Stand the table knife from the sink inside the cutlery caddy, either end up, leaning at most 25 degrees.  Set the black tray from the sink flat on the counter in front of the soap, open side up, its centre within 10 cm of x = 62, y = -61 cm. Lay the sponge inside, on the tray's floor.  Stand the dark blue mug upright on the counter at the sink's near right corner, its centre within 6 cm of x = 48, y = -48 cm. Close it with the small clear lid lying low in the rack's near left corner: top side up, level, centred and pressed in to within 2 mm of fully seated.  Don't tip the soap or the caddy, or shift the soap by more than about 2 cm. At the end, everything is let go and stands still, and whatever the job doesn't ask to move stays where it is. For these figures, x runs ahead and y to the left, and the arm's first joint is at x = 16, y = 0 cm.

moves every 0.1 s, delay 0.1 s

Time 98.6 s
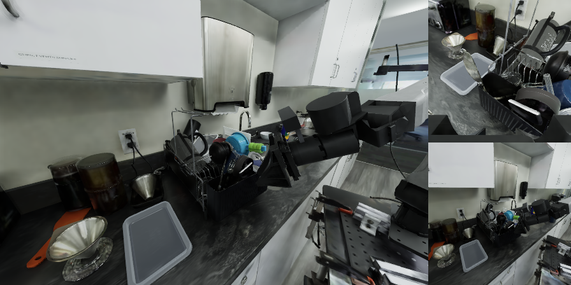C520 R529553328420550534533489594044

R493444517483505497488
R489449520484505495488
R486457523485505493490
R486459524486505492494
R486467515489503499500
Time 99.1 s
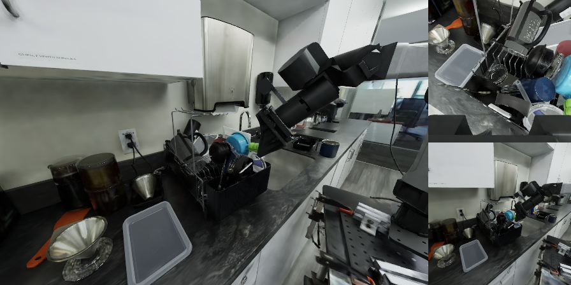C520 R531539337437571532542497591024

R486474506493501506500
R493482499495499506500
R496486498497499504500
R496487500497499504500
R495487501498499505500
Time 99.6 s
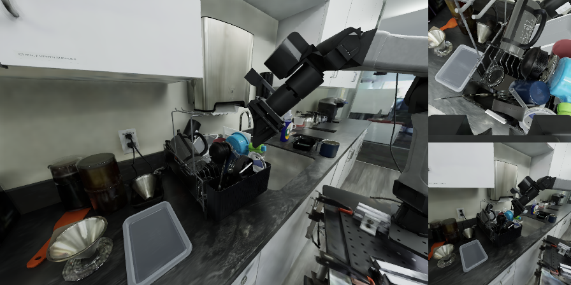C520 R529535340440574529545501589025

R496488501498500504500
R498492501499500503500
R499494501
hold
hold
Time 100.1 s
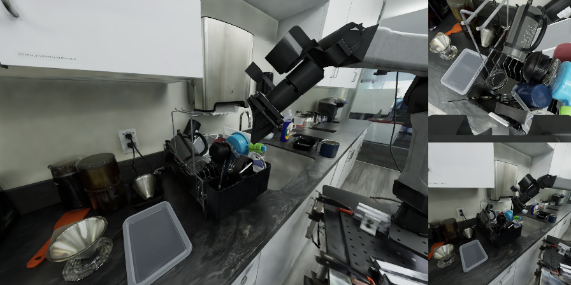C520 R528532340437573527544504590025

hold
hold
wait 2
R488500508497502502500
R475501515494504505500
R470502518493505506500
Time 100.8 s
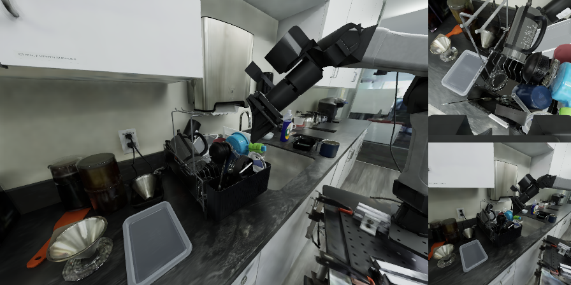C520 R526531342436572527545507589025

R466509517490505505500
R463511515488504504500
R466509512489503505500
R468515511486502504500
R468520509482500504500
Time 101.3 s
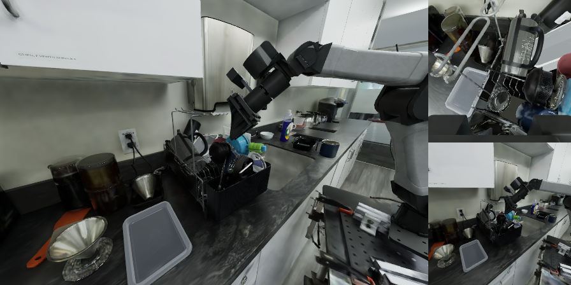C520 R514533350433569525551519584025

R473518506484499503500
R473525505483499502500
R470527503482499503500
R475521500485499502500
R477527499487500500500
